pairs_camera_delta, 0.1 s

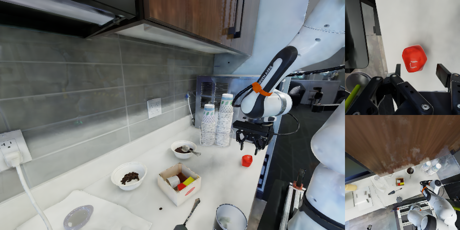R 393 186 712, 2 95 30, -71 -20 67, 60. Camera 485, -2 -95 -30

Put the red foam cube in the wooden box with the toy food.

position x=+0 y=+3 z=+0 rotation rx=-0.1 ry=-0.3 rz=+0.0 grip=+3
